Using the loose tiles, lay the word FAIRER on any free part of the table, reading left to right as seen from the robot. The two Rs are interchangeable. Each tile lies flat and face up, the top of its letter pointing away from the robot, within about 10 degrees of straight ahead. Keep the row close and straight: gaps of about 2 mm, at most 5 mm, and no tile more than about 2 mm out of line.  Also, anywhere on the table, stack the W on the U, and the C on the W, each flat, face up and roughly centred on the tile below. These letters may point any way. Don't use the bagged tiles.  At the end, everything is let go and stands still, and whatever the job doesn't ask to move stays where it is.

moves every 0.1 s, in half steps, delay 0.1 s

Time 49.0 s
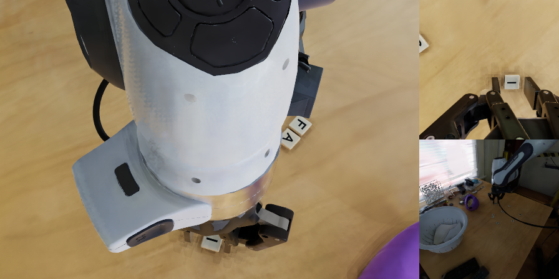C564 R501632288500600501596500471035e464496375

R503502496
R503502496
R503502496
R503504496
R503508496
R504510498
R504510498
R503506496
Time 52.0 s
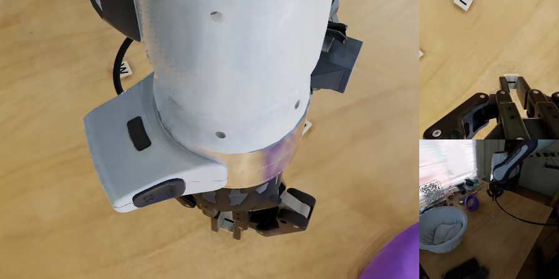C564 R508620293503600498591497459017e463488381

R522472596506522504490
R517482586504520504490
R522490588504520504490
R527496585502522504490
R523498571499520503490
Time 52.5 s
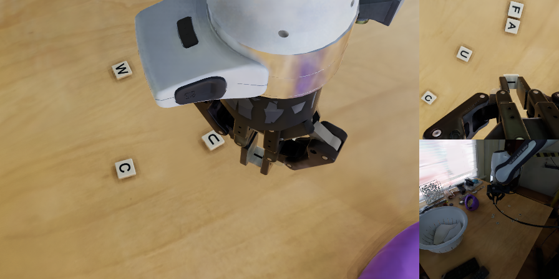C564 R513620306501600501586499449017e465484387

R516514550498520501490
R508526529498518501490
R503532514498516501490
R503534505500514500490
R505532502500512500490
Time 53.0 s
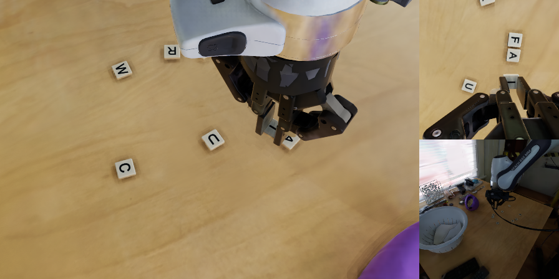C564 R516625313501600500580499440017e467484390

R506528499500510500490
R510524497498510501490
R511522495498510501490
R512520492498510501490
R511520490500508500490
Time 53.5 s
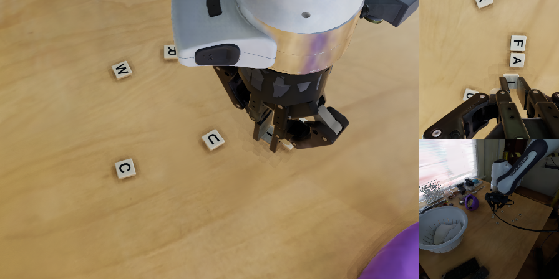C564 R516629313501600500576500436017e469486388

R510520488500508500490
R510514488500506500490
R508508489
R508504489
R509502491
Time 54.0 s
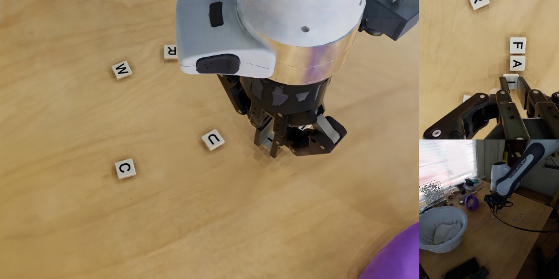C564 R517631313501600500575500434017e470488388

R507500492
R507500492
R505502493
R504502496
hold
